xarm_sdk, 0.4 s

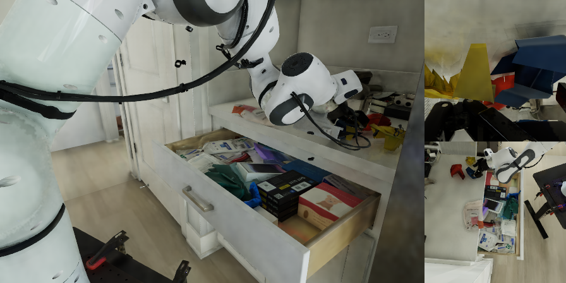R 745 -368 51, 72 -36 -59, 45 89 1, 84. Camera -122 -368 316, 81 45 -38, 48 -88 -3
arm.set_servo_cartesian([745.2, -368.3, 51.3, 179.5, 53.8, 152.5])
arm.set_gripper_position(811)

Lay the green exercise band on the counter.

arm.set_servo_cartesian([748.4, -370.4, 53.5, 180.1, 54.2, 153.3])
arm.set_gripper_position(812)
